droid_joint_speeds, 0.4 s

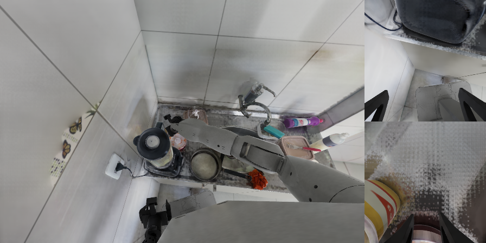R joints -31 -16 60 64 -69 -47 -29, 593 3 167, 27 15 -95, 34 -94 -5, 33. L joints -57 10 -9 -124 3 26 -6, 189 168 257, 64 -9 -76, -13 -99 1, 89. Torso joints -46. Base. Head -15 61. Camera 175 43 1035, 48 -12 -87, -26 -97 0

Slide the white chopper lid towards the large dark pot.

[-0.31, -0.18, 0.59, 0.09, 0.24, -0.12, 0.64, 0.62, 0.00, 0.00, 0.00, 0.00, 0.00, 0.00, 0.00, 0.01, 0.000, 0.000, 0.000, 0.000, 0.00, 0.00]
